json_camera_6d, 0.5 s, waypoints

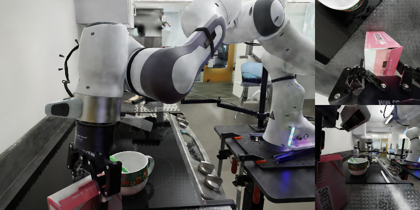R -138 193 452, -13 98 14, 76 19 -62, 82. Camera 424, 0 -96 -29
{"arm": {"position": [-0.138, 0.193, 0.452], "rotation": [0.639, -0.027, 0.769, 0.759, 0.185, -0.624], "gripper": 0.082}}

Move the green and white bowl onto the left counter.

{"arm": {"position": [-0.123, 0.105, 0.444], "rotation": [0.619, -0.027, 0.785, 0.776, 0.175, -0.606], "gripper": 0.088}}
